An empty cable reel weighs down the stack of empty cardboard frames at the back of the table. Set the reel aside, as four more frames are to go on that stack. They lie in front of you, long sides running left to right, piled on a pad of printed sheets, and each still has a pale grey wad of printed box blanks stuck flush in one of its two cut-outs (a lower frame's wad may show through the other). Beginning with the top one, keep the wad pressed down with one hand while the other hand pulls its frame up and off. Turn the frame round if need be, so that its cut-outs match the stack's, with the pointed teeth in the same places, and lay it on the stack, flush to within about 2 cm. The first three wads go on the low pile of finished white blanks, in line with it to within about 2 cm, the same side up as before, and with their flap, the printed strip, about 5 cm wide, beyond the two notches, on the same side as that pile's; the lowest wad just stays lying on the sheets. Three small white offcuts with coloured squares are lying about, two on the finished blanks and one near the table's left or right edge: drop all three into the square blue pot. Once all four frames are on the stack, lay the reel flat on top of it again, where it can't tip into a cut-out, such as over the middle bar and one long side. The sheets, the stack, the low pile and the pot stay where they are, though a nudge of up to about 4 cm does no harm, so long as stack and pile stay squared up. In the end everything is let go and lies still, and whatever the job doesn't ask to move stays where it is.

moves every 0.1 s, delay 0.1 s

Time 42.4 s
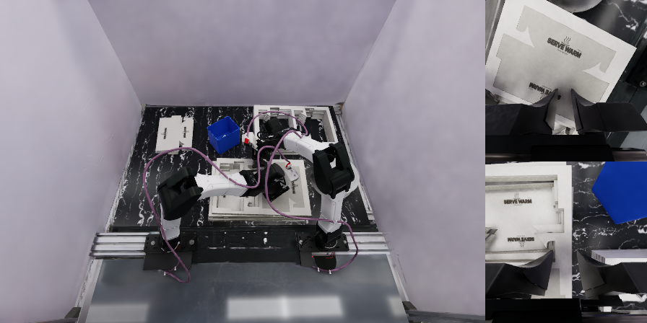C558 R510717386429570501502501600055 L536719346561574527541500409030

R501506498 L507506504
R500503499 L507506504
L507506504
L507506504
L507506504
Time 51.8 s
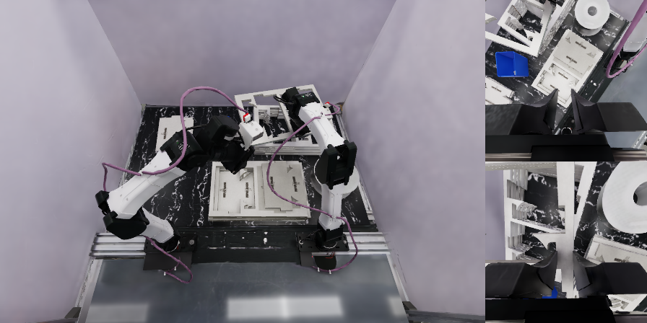C558 R566692408550582526520518404034 L500652345561568541555500417030

R528535508498520492490
R523536509497512491490
R518525511500507492490
R515516513503505493490
R514506513505504493490
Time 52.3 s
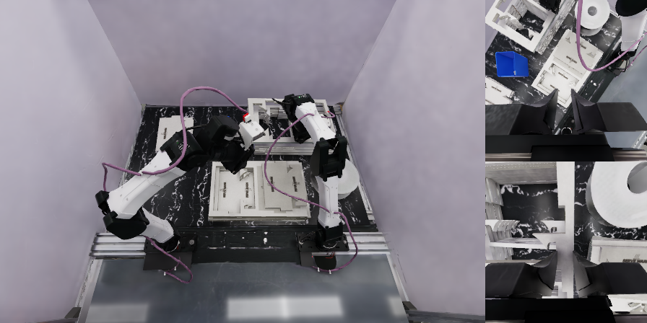C558 R571704407555583508503508400034 L500652345561568541555500417030

R514504513506504493490
R514504513506503493490
R514503513506503493490
R514503513506503493490
R514503513505503493490
R514503512505503493490
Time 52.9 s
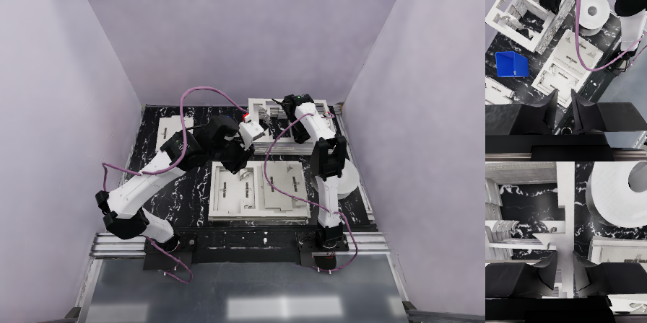C558 R571705408556583508502509400034 L500652345561568541555500417030

R513502510504502494490
R510498507504501495490
R506495504503500496490
R503496501502500497490
R501496499
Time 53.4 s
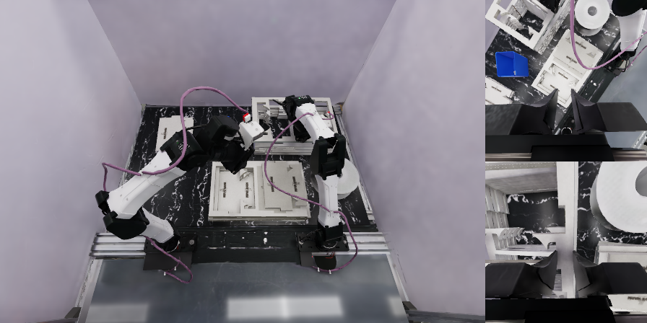C558 R574706411560579510500512401034 L500652345561568541555500417030

R499497499
R498497498
R498497498
R498497498
R498497499
R498496499
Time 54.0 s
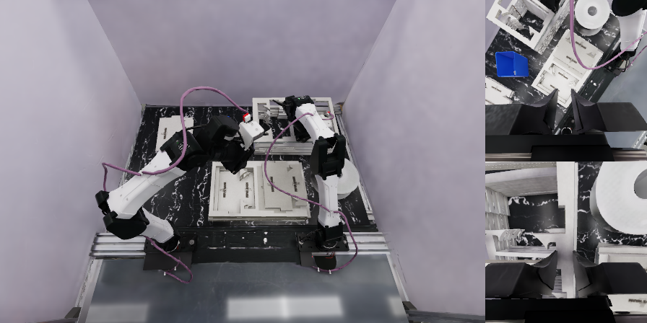C558 R575707411561579509500512401034 L500652345561568541555500417030

R498496499
R499496499
R499496500
R499496500
R499496500
R499496500
R499496500
R501500499499500501490
R504503498497500501490
R505509497495500501490
R504513497493500501490
R504518497492500501490
R504521497490500501490
R503524498490500501490
R502526498490500501490
R502527497490500501490
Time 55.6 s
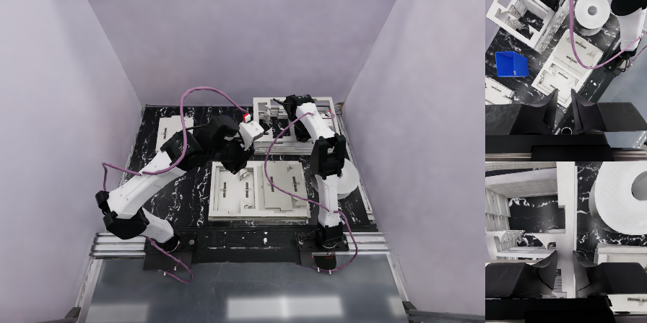C558 R576706411561579509499511401034 L500652345561568541555500417030

R502525496491500501490
R502522497492500501490
R501521497492500502490
R501521497492500502490
R502521497492500502490
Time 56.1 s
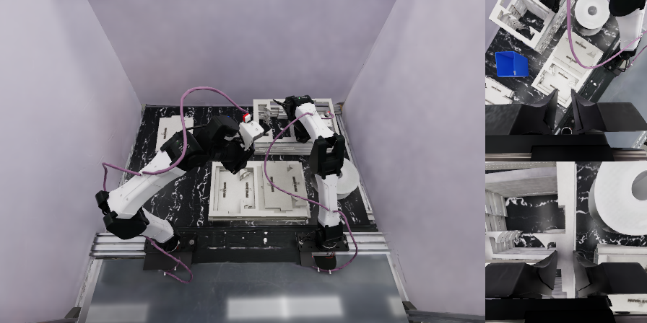C558 R576707410561579507499510400034 L500652345561568541555500417030

R502520497493499501490
R501514497494499501490
R500506498497499500490
R500503499498498498490
R500503498
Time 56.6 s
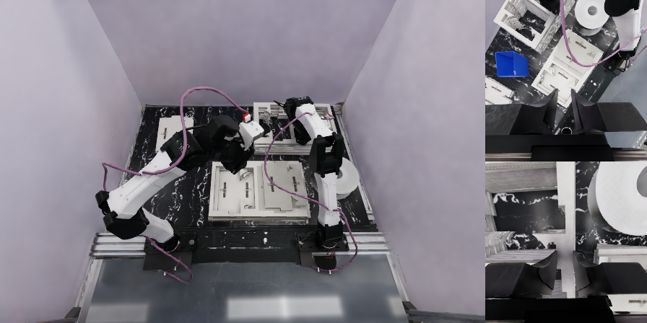C558 R576712410559581503498505400034 L500652345561568541555500417030

R500502498
R500502498
R501502498
R502502498
R502502498
R502502498
R502502498
R502502498
R502501498
R502501498
R502501498
R502501498
R502501498
R502501498
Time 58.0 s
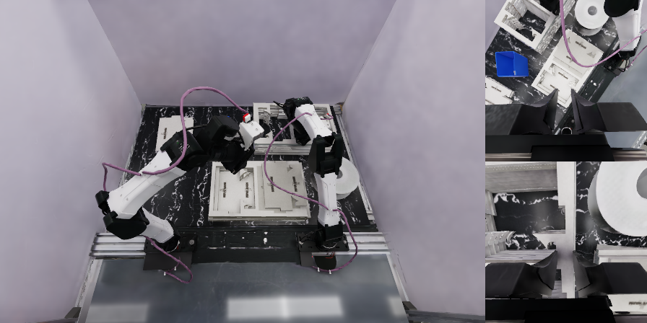C558 R576712410560580503499505400034 L500652345561568541555500417030

R502501498
R502501498
R501501498499501501521
R501501498499501501521
R501501498499501501520
R498501499
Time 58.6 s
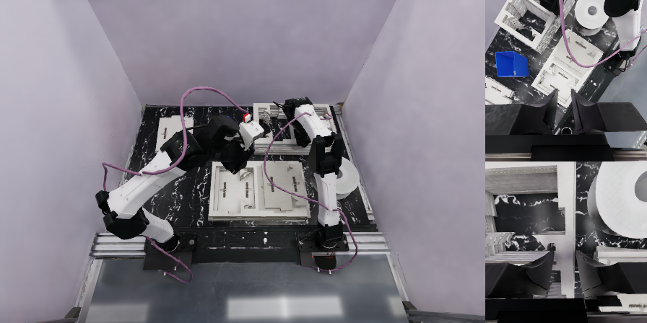C558 R577712410563578503500504400052 L500652345561568541555500417030

R496501499499501504500
R496501499499501504500
R496501499500501504500
R495492500502501504500 L505507501499497501500
R494483501505502505500 L510515503499495501500
R494467502509502505500 L520528506497489503500
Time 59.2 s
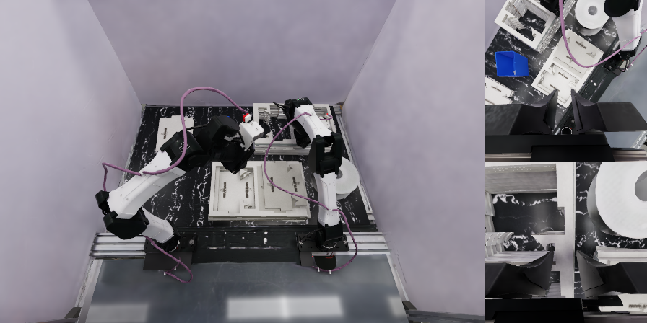C558 R577713410562578502500503400053 L500653345560568541556501417030

R494453503513502505500 L529538509496485504500
R496440499515496506500 L535542512496481504500
R498430493517490506500 L535546514496478503500
R503438481513473507500 L534544515497477503500
R507452473508458507500 L533541515497476502500
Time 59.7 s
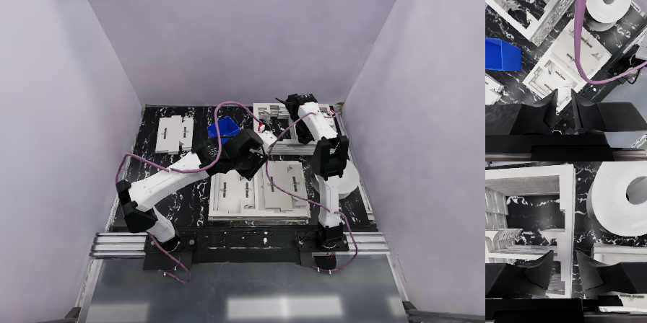C558 R576702408559580511504510401053 L510669347548575545568501426030

R510468472504447507500 L534540515497476501500
R510474479503441506500 L533540514497476501500
R508477484503437505500 L534537514498476500500
R505478483502434503500 L535532514498477498500
R505479480501432501500 L537529514498477497500
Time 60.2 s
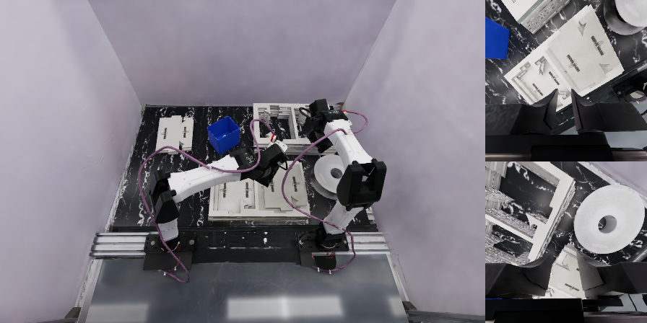C558 R583693390538586534556507417053 L521689350529582549583504445030

R505479477501432500500 L536530514498477498500
R506482474500432498500 L535531513498477498500
R506485471500432497500 L530534510497477500500
R505489473499438497500 L522531507496480502500
R503492473499445497500 L517526506496482502500
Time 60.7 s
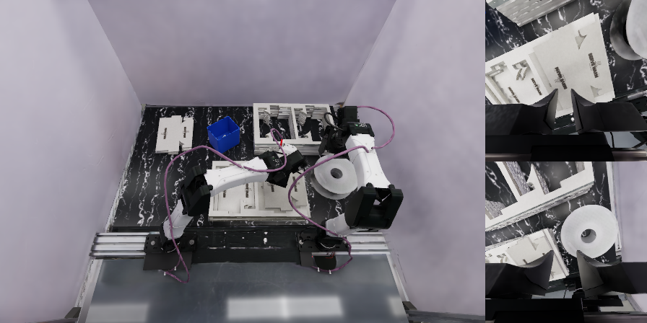C558 R589689377509590544597503474053 L536705355518585550594500467030

R500494480500457498500 L510516503498486502500
R498496485501467499500 L504509501499489502500
R496495493503478500500 L498501500500493503500
R495494498504487501500 L497497500501495502500
R494494501505492502500 L495496500501497503500
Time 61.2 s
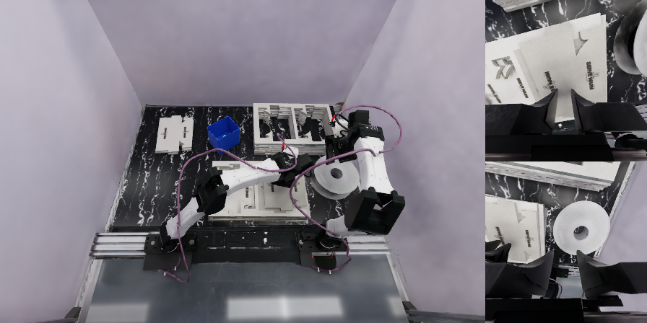C558 R591689370495593537599499516053 L541712356511587549598499480030

R495493503506496502500 L495497500502498503500
R495493504506497502500 L495497500502499503500
R495493504506498503500 L496497500502499503500
R496493505506498502500 L497497500501499503500
R497495505505499502500 L498498500
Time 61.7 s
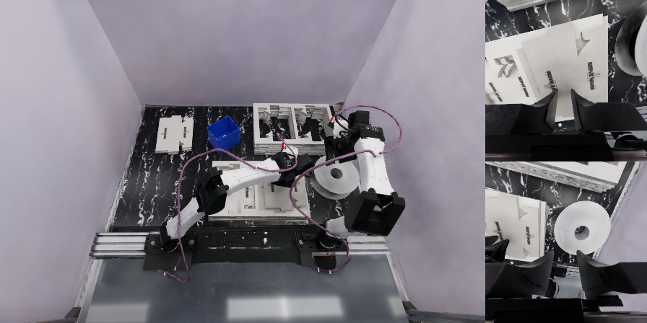C558 R590688369492592538598500520053 L541711356510586549598500481030

R499497505504500501500
R500499505 L497503499
R501500504 L498503499
R501500503 L500502500
hold
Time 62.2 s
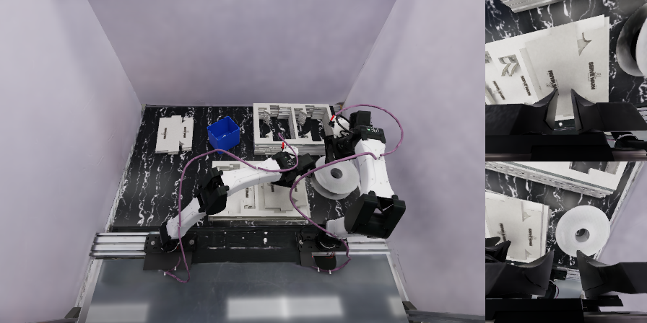C558 R590687370491590542598500521053 L540710356508586550598502482030

hold
hold
hold
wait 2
L501507500500505499500
L502515500500509499500
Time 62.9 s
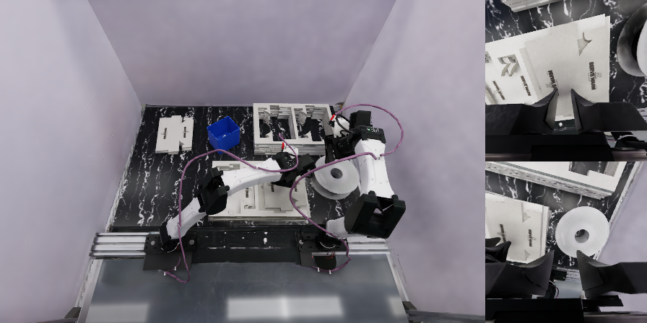C558 R590687370491590542598500521053 L540711356507586550598502482030

L502521500500510499500
L503514500500510497500
L507502502501508494500
L507505501500506494500
L507506500500504495500
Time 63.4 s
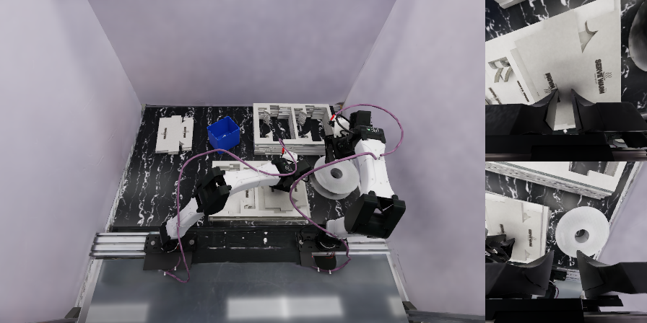C558 R590687370491590542598500521053 L539719355508586550597505475030

L507507500499503496500
L505507499499503496500
L502506500499502496500
L495507499498502496500
L488506499498502497500
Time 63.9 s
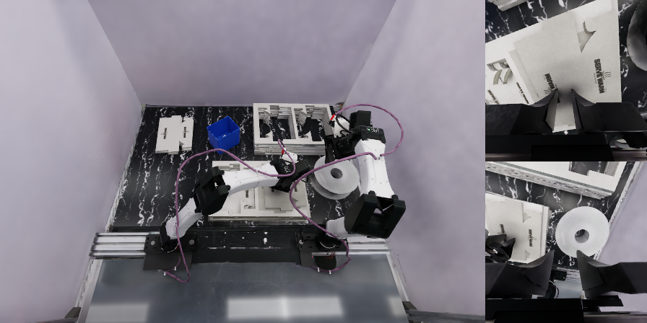C558 R590687370491590542598500521053 L539719355511586551596504473030

L477506498498502498500
L466506498497502500500
L455506498496502502500
L447508498495502505500
L443510498495502506500
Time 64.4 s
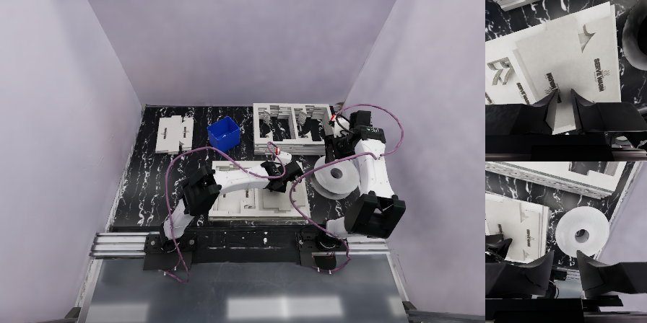C558 R590687370491590542598500521053 L535718355518583553596496473029

L442510498495503507500
L444510497496503507500
L448509496496503506500
L458508495496503505500
L465508495496503505500
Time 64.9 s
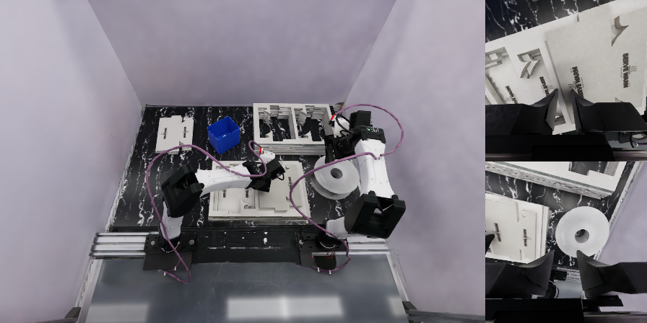C558 R590687370491590542598500521053 L518719356516584552597498474029

L474507495496503505500
L480507495496503504500
L482506495496503504500
L483506495496503504500
L483505495496503504500
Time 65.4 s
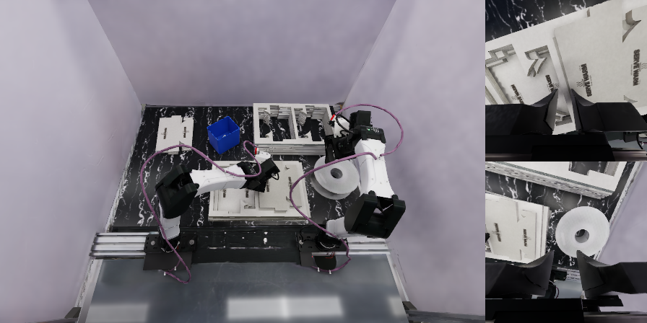C558 R590687370491590542598500521053 L515719356516584552596498473029

L483505495497502504500
L487503496497502503500
L495498498
L498498499
L501498500
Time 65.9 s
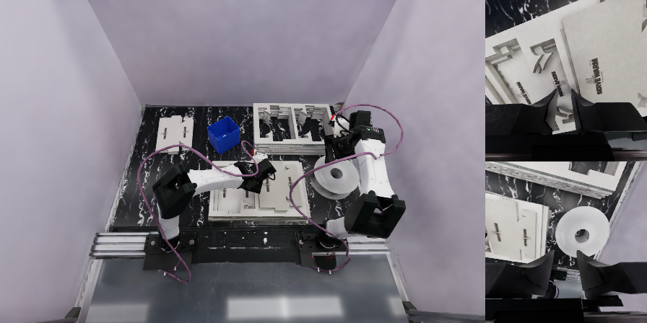C558 R590687370491590542598500521053 L510721355513586549596502471029

L502498500
L503498500
L503498501
L503498501
L503498501
L503498501
L503498501
L503498501
L503498501
L502498501
L502498501
L502498501
L502498501
L502498501
L502498501
R495505497500492500507 L502491501501500499532
R491510495501485500507 L502484501501500499532
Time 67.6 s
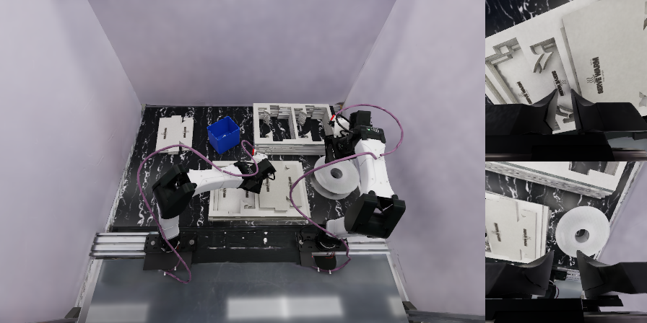C558 R590687370491590542598500521054 L510721355513587548596502471033

R482519490503471501505 L495472496500497499524
R472524488505458502500 L487461492500494500500
R465523489509449504500 L469464481499487500500
R462520492512444505500 L452472472498482501500
R460520494513441507500 L445486470498480503500
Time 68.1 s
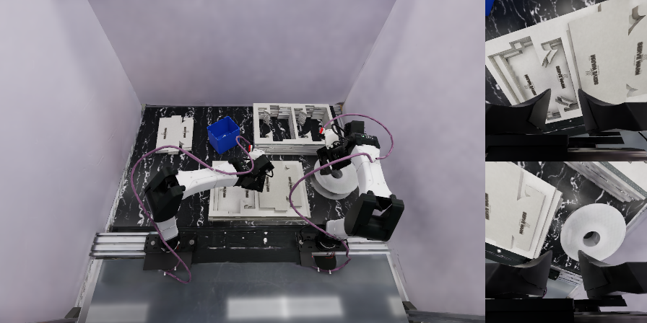C558 R585698364477592532586504550060 L507710353514586549597498477062

R459522493513440508500 L443501468496480506500
R459522492512441509500 L455509476496484508500
R459525490509441510500 L466512482497488508500
R462523490507447510500 L478511489498492507500
R466521488505453510500 L484510493499495507500
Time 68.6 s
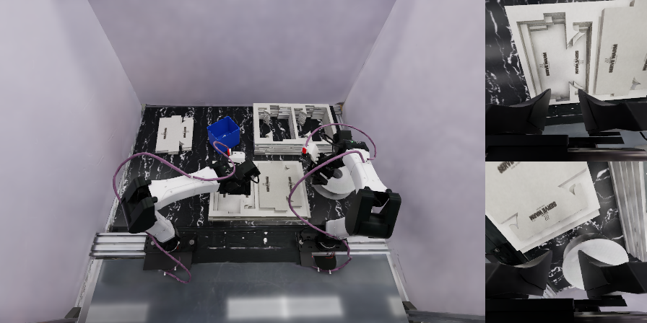C558 R574707360455588517539502592060 L493705344506587548600496495062

R472513488504465509500 L488508496500497506500
R477508489503473508500 L490508498500498506500
R482503491502483507500 L490508498500499506500
R485501491500489506500 L490508498500499506500
R487500491499493506500 L491508498500500506500
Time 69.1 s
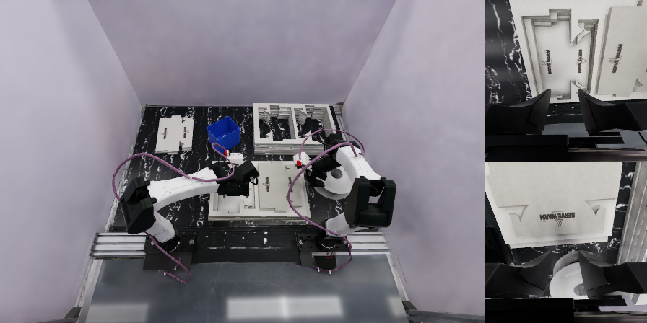C558 R568713359448586504506499600060 L491706344504587548600497498062

R488499491498494505500 L494506498500500505500
R488499491498495505500 L497504499
R488499491497496505500 L499503500
R489499492497497505500 L500503501
R493500494498498504500 L501503501
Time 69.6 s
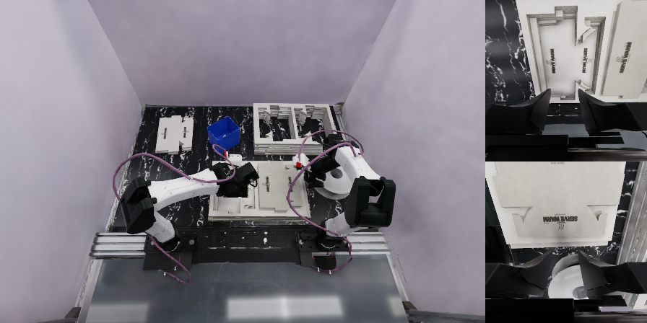C558 R566712358446584501501499600060 L489707343500587549600501498062

R496500496 L501503500
R499500498
hold
hold
hold
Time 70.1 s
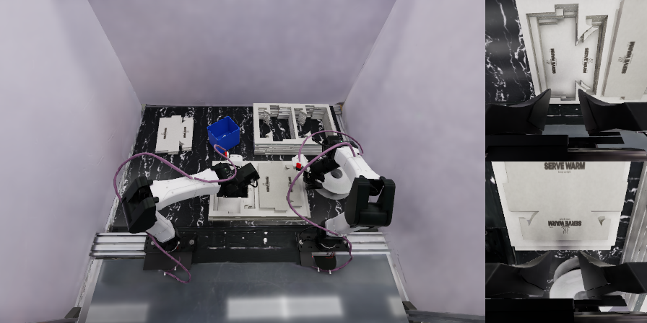C558 R565713356444583499499501600060 L489708343499588548600502498062

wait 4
R499506501
R498511500
R498516501
R498517503
R499514506
R499511507
R497507507
